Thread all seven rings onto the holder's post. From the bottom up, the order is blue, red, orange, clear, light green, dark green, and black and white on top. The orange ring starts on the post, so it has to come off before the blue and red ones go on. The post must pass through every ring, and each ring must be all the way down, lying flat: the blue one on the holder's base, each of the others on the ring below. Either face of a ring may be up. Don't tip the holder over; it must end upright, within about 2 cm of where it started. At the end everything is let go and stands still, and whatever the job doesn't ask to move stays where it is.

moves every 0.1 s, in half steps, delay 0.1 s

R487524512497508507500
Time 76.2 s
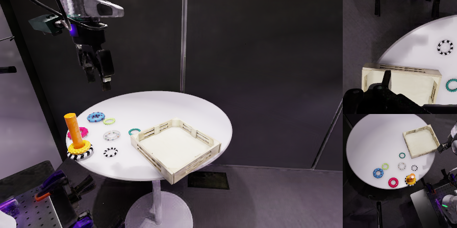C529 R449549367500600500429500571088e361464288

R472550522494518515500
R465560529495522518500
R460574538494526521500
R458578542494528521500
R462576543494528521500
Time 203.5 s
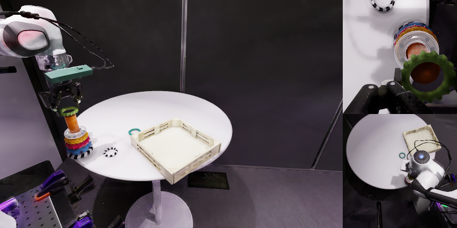C529 R401586402500600500440500420067e370460304

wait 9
R501500496
R501500496
hold
hold
R502504494
R503510493
R503516493
R505520493
R503520497
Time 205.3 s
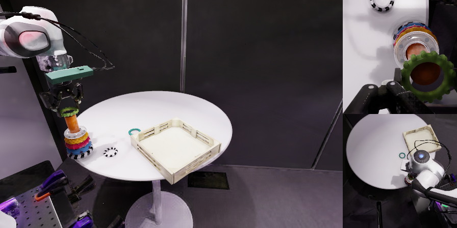C529 R401587401499600499440499420067e371459304

R504522501
R505526504
R504524506
R504526506
R504528506
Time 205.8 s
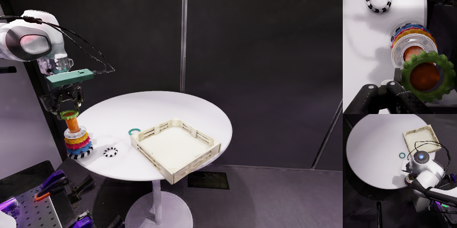C529 R401590400499600499440498420067e372459306

R504526506
R504528506
R504528506
R504526506
R505526504
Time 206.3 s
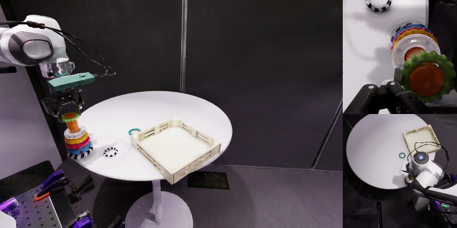C529 R401593401498600499440498420067e373459308

R505528504
R505526504
R505526504
R505528504
R505526504
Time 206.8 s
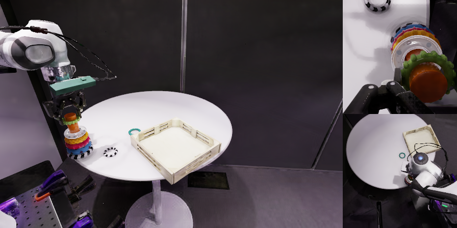C529 R401596401498600499439498420067e375459311

R505526504
R505528504
R505526504
R505526504500498494490
R505528504500498494490
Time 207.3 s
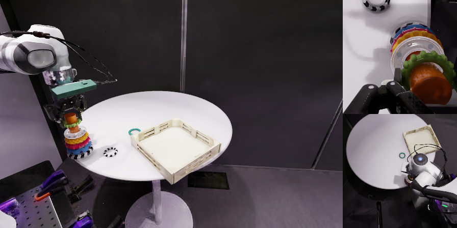C529 R401599401497600500440498420067e377459313

R505526504500498494490
R506526502
R506528502
R506526502502502494490
R506520502502502494490
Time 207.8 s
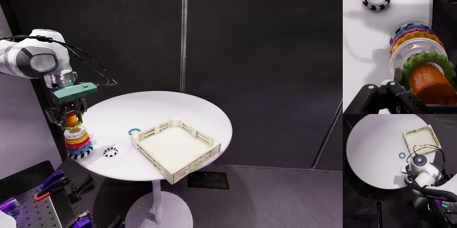C529 R401602401497600499441498420067e378459316

R506516502502502494490
R506512502500502494490
R506510502500502494490
R507508503500502494490
R506508502
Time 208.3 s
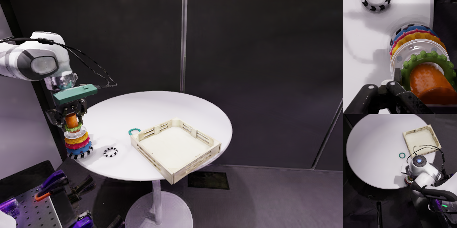C529 R401603401499600500440499420067e379459317

R504506501
R504502501
R502500501
hold
hold
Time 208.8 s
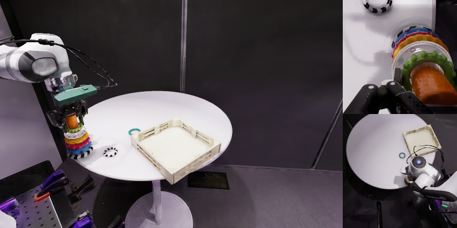C529 R401604401500600500440500420067e379459318

hold
R499498502500500500518
R499498502500500500518
R499498502500500500518
R499498502500500500511
hold
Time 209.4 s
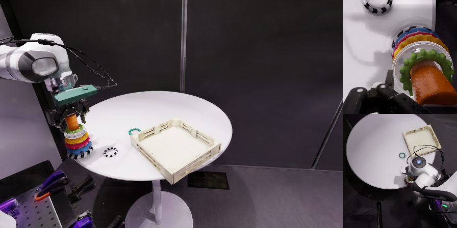C529 R401604401500600500440500420085e379459317

hold
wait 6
R499452497
R499406497
R499360497
R498332495
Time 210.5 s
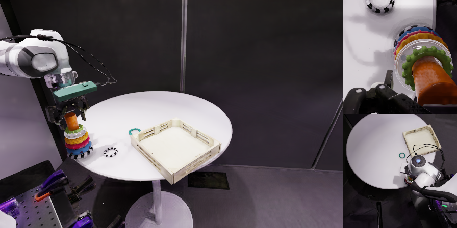C529 R402597402501600499440500420085e376459313

R512330507
R528340517504498506500
R543388532503496510500
R559434542500494511500
R571472549496494509500
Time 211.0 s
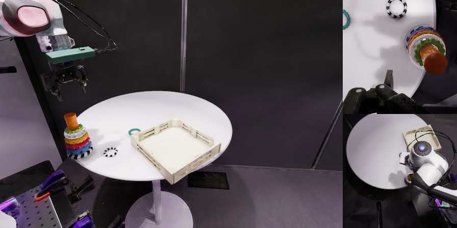C529 R409569407504600502438504422085e369460301

R558496539495494509500
R560512545494494510500
R563518548495492509500
R573518556495492509500
R561516547495492507500
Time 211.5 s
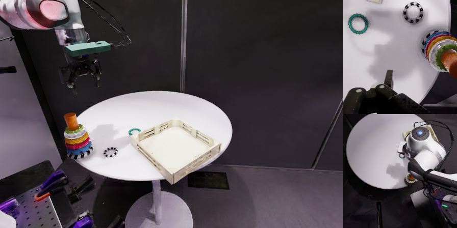C529 R420569414503600501438503422085e376459310

R562528550497492507500
R564542550497492507500
R569552555498492506500
R557546546500494506500
R554560544500494504500
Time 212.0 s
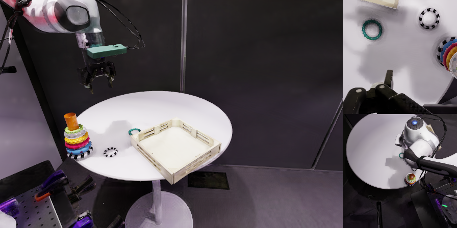C529 R431573422502600500438501422085e386460321

R550570543500494504500
R552582544500492504500
R542570536500494504500
R541578533499494504500
R540584530499494502500
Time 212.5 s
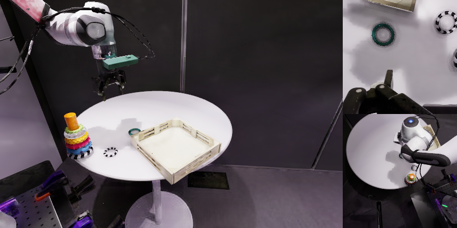C529 R439586428501600500438500421085e396464331

R541592533501494503500
R533578526
R535582526
R537586527
R542594529
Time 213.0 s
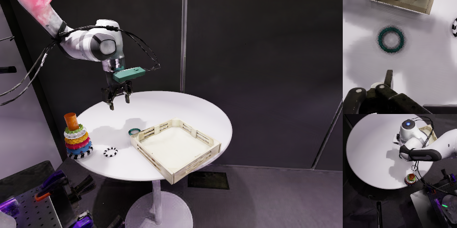C529 R443597432500600500439501421085e403468339

R536580524
R536586524
R537590527
R537590527
R534584524
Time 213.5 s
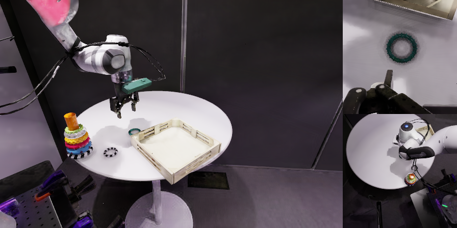C529 R449612436500600501439500420085e411476348

R529578520
R523568518
R518558514
R517550511
R514544508
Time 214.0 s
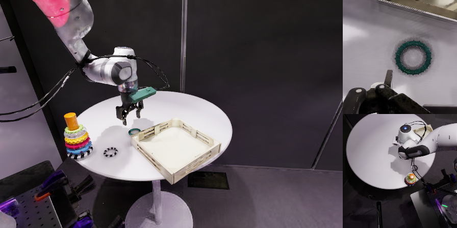C529 R452620438499600501439500420085e415481353

R512540507
R511538504
R511536504
R511538504
R509534504
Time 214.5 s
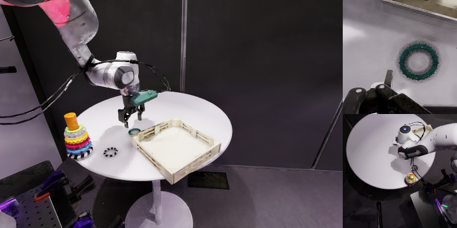C529 R453624439499600501439500420085e417484355

R508528501
R506524500
R507520498
R507518498
R507518498
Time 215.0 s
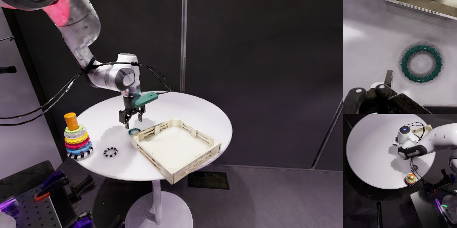C529 R454626439499600501439500420085e418486356

R504516500
R502512501
R502506501
hold
hold
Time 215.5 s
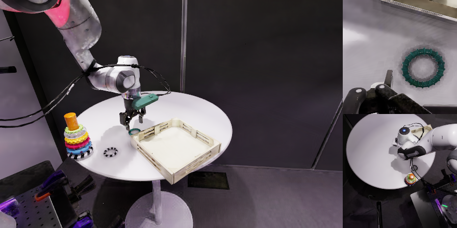C529 R454628439500600500440500420085e418487357

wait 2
R499498497
R497498497
R497498497
R497498497
R497498497
R497498497
R499498497
R497498497
R497498497
R499498497
R497498497
R499498497
R499498497
R496512499
R494522500
R493528502
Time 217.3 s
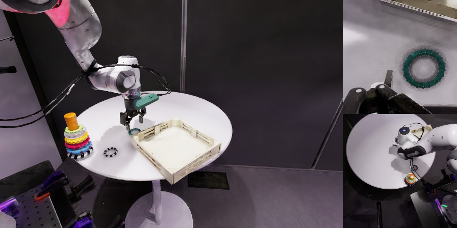C529 R454628439500600500440500420085e418487357

R494534504
R496536509
R498536510
R500530511
R502530511
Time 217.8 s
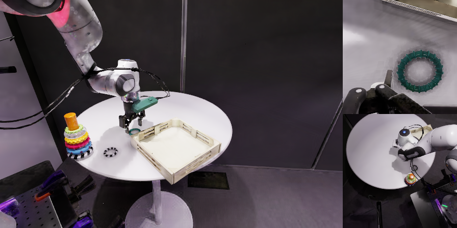C529 R453632438499600500440499420085e419488358

R504530512
R504528512
R506524513
R506518513
R508514514
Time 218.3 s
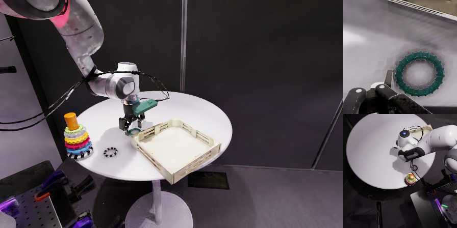C529 R452634438498600500441499420085e419490359

R508512514
R508512514
R508512514
R506510511
R503508508
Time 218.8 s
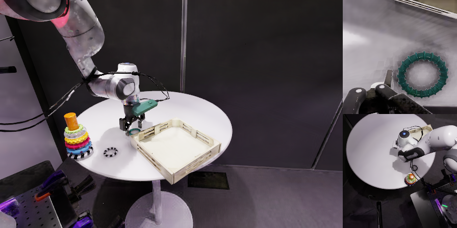C529 R453636439499600500441500419085e419491360

R502504505
hold
hold
R499496497
R499496497
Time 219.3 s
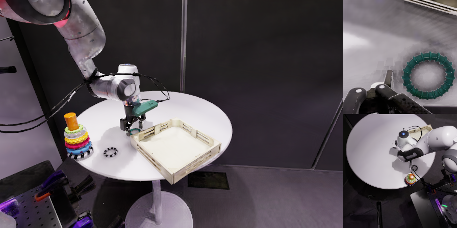C529 R453636440500600501440500420085e420492361

R500496496
R500496496
R500496496
R499496497
R499496497
R499496497
R499496497
R499496497
R499496497
R497498497
R498498495
R498498495
R498500495
R498500495497500501460
R498500495498500499460
R499500497498500499460
R499500497498500499460
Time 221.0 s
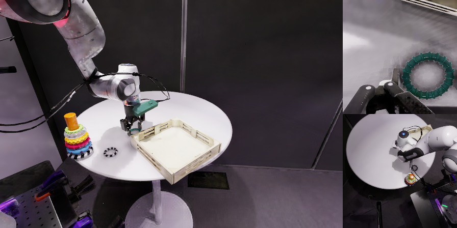C529 R453636440500600500440500420064e419492360

R499500497499500502460
R498500499499500502460
R500500500500500500460
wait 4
R491456495
R485414490500498500490
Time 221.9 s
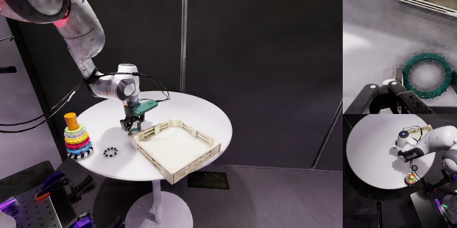C529 R453636440500600500440500420064e418489359

R470376478500496500490
R456352470499494502490
R445346459501494503490
R441348454500494504490
R440354451502492505490
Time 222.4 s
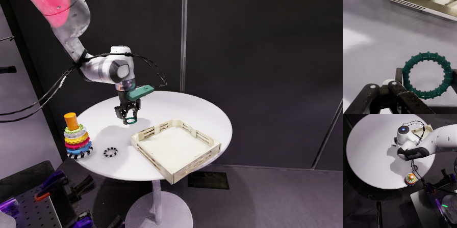C529 R448612436502600499442500418064e410477349

R440356451502490505490
R434364449504490506490
R427370446504488506490
R413386436504488506490
R401400428505488504490
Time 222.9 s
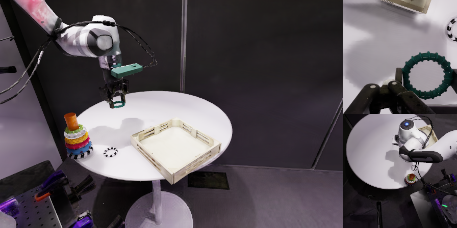C529 R437588428501600498445499416064e396465333

R401430428505488504490
R403452428505488504490
R408468432505488504490
R410482438505490504490
R411488442505490504490
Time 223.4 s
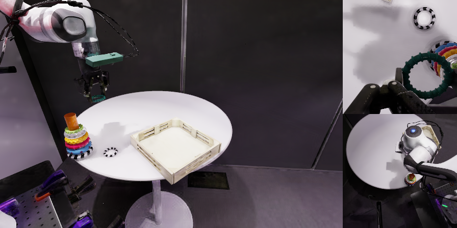C529 R421579415501600497449499414064e381460317

R412490445505490504490
R413494447505490504490
R420494452507490503490
R428496459507490503490
R439494468507490503490
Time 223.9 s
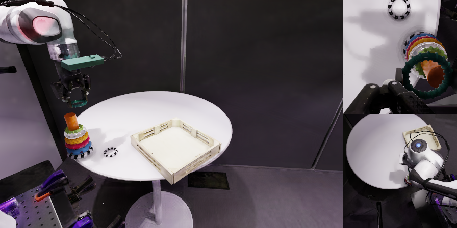C529 R407579404501600497451498413064e372459306

R455494483507492503490
R471502497507494505490
R482510508507494505490
R486518514507494505490
R488520519509494505490
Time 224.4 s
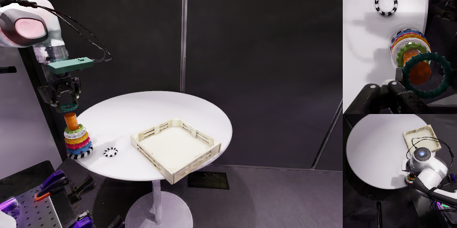C529 R403581398502600496452497412064e369460300

R488520525509494505490
R489520528509494505490
R488520530509494505490
R488520532509494505490
R488514532509494505490
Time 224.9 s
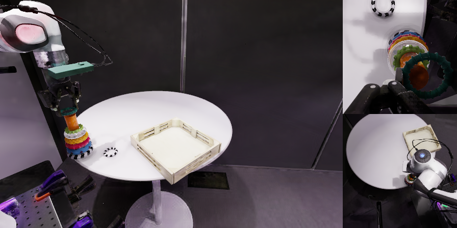C529 R403584397502600496453497412064e369460301

R490508532509494505490
R490504532509494505490
R490502532509494504490
R490500531509494504490
R490500531509494504490
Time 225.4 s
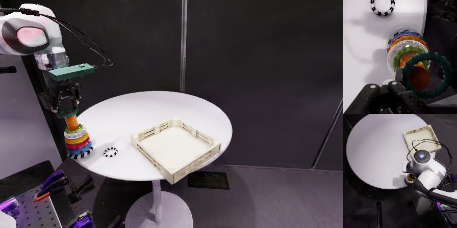C529 R402585398502600497453498412064e370460302

R493502525507496505490
R495502518505498504490
R499500513
R502498507
R502496505
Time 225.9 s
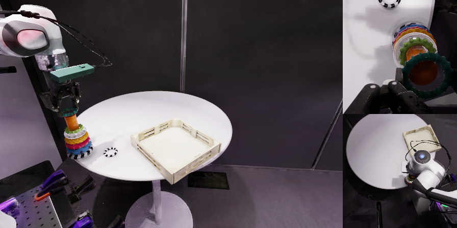C529 R401586401500600500455500411064e370460303

R503496503
R503498499
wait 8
R499506497
R499512497
R499512497
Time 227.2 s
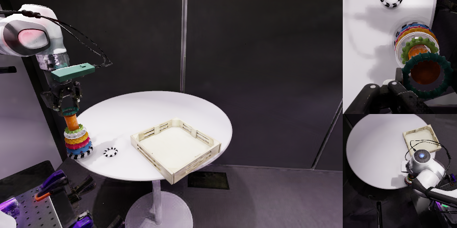C529 R401586401500600500455500411064e371460304

R499516497
R500518500
R502518501
R503520503
R505522504
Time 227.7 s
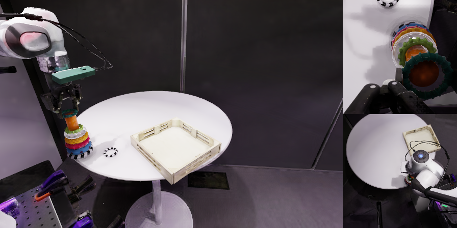C529 R401588401499600499455498411064e371459305

R505520504
R505522504
R505524504
R503522503
R503522503
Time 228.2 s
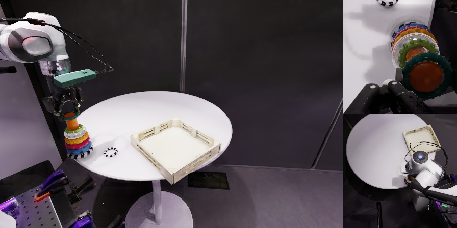C529 R401591401498600499455498411064e373459307

R506522502
R506520502
R506522502
R506524502
R505522504
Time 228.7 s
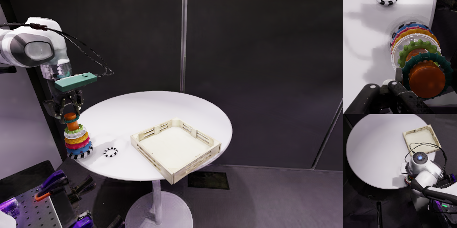C529 R400594401498600499455498411064e374459310

R506522502
R506522502
R506520502
R506522502
R506524502
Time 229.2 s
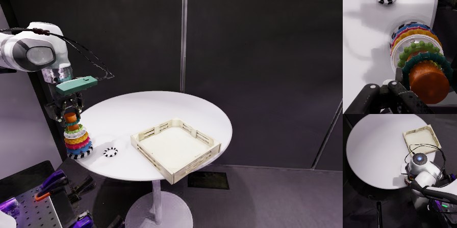C529 R400597401497600499455498411064e376459313

R507522503
R507522503
R508524501
R508522501502500494490
R508516501502500494490
